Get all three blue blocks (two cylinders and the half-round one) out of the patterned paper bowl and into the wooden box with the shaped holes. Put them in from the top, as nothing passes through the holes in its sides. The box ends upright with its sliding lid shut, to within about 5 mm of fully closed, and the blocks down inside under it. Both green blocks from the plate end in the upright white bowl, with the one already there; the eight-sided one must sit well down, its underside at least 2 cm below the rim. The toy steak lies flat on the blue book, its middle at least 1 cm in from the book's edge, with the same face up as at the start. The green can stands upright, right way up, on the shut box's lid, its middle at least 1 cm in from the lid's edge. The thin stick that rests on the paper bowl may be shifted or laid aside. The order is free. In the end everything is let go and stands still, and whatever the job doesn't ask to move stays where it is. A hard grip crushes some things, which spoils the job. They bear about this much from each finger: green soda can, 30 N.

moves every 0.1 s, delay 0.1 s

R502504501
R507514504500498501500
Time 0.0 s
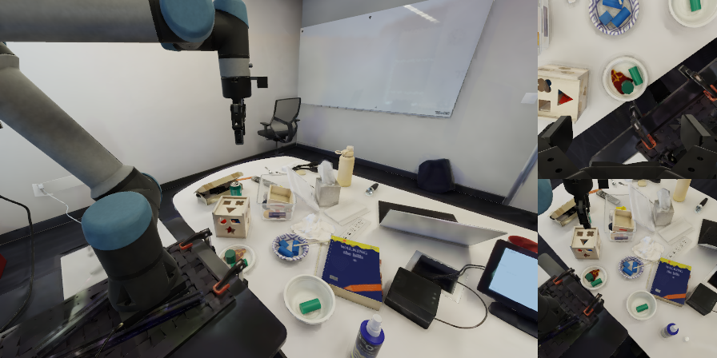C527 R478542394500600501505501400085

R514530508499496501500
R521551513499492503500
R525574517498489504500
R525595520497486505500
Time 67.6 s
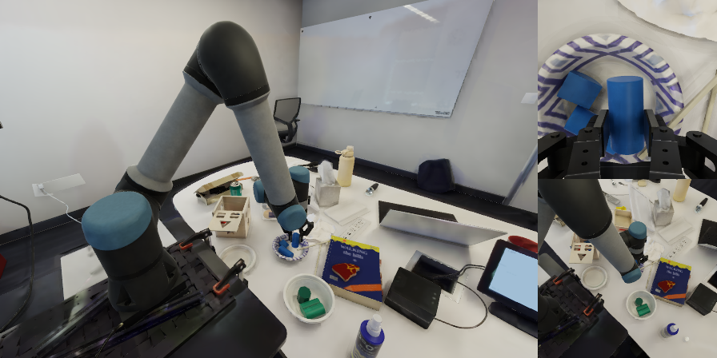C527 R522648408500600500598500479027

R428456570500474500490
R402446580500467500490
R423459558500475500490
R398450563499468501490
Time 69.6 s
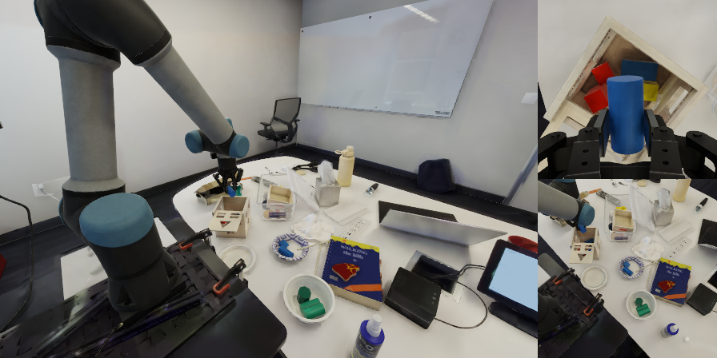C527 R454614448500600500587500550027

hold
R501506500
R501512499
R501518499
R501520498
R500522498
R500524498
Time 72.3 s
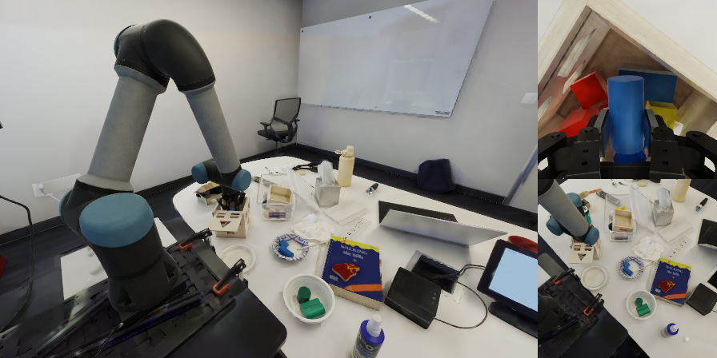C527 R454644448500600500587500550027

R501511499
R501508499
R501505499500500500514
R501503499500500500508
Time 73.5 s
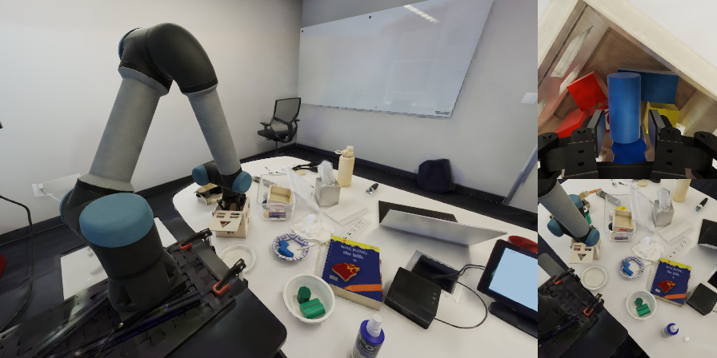C527 R454645448500600500587500550035

R500476499
R500479499
R500478499
R499477499
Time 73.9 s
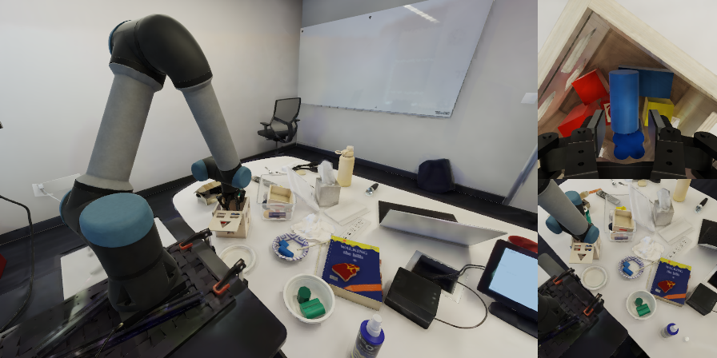C527 R454640448500600500587500549035

R499476499
R499479499
R499478499
R499477500
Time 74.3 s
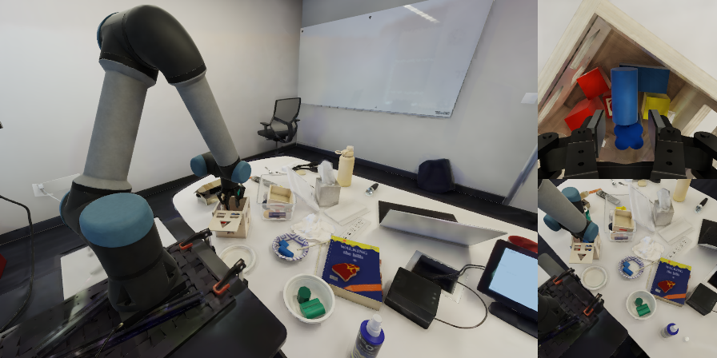C527 R454636448500600500587500549035

R499476500
R500479500
R500478500501500500524
R500477500501500500524
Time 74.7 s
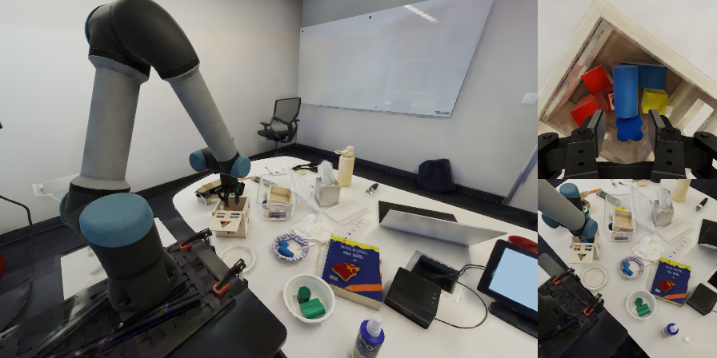C527 R454631447500600499587500549035

R500475500501500500524
R500476500500500500524
R499475501500500500516
R500474501
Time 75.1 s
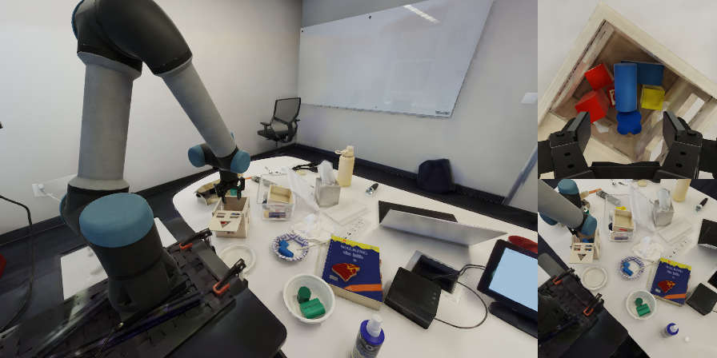C527 R454627447500600500587500549058

R500473501
R499474501
R499480501
R499486500
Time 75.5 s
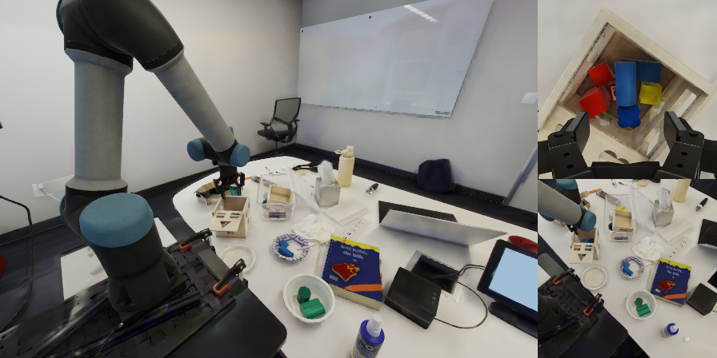C527 R455621447500600499587500549059

R499491500
R499494500
R499496501
R499496501
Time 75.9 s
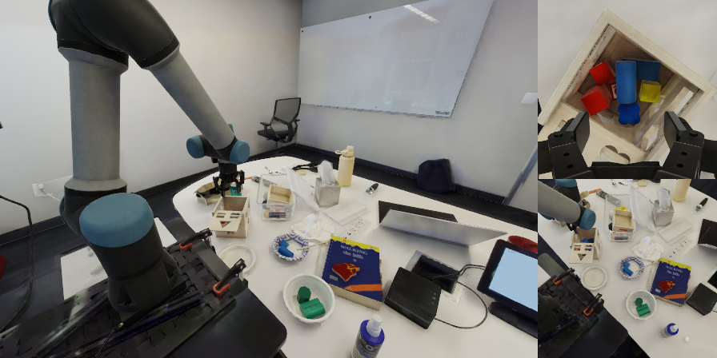C527 R454619447500600499587500549059

R499497501
R499498501
R500499500
hold
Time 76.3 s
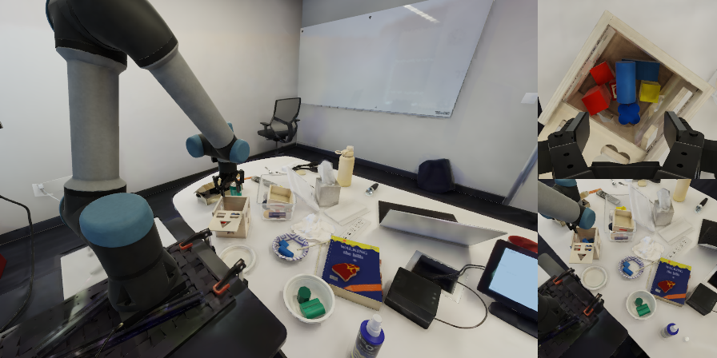C527 R454618448500600500587500549059

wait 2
R505502498500499500500
R519507494498498501500
R539515486496495502500
R563524475493493503500
R584533462490490504500
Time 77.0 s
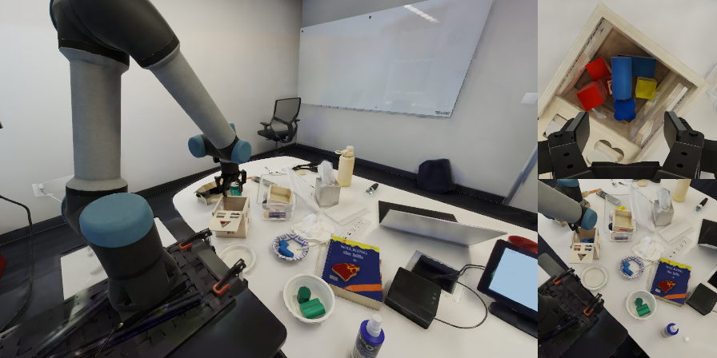C527 R457618447500600499586500550059

R600541448489487506500
R609547434488486509500
R586538444490489508500
R584540435491488510500
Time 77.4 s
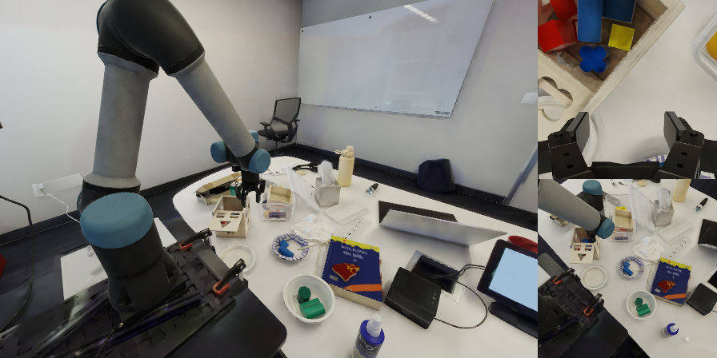C527 R480627436496599490580509559059

R580541428492488512500
R578543420493487513500
R572543417494488514500
R560538424495489513500
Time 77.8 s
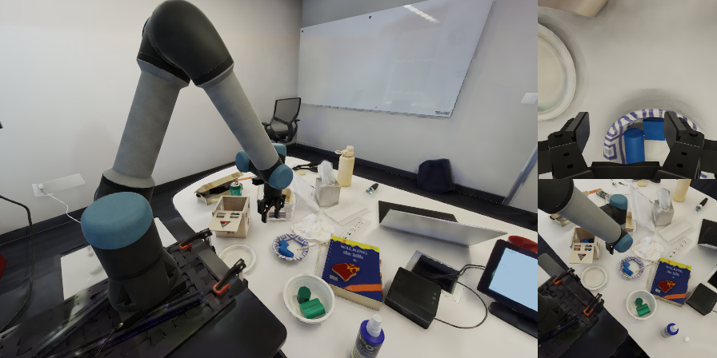C527 R500636419489598483573519566059

R544530439497492511500
R527521458498495508500
R515514475499497505500
R507509486499499503500
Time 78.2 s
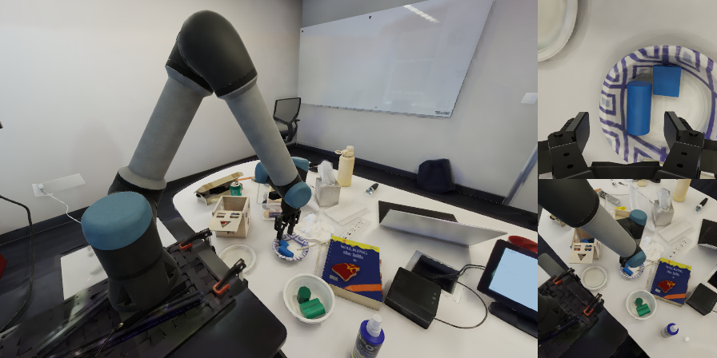C527 R512643404482596479566528570059

R503506493
R501504496
R500503497
R500503498
